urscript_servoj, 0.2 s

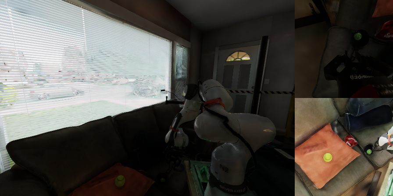R joints -90 61 14 -116 -12 165 35, 178 -438 87, 12 21 -97, 96 -27 6, 37. Camera 245 458 833, 15 -97 -17, -99 -15 -1
servoj([-1.5655, 1.0647, 0.2439, -2.0256, -0.2160, 2.8776, 0.6137])
rq_move(146)

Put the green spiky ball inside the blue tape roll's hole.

servoj([-1.3415, 0.9867, 0.1383, -2.1421, -0.2910, 3.0261, 0.6630])
rq_move(147)
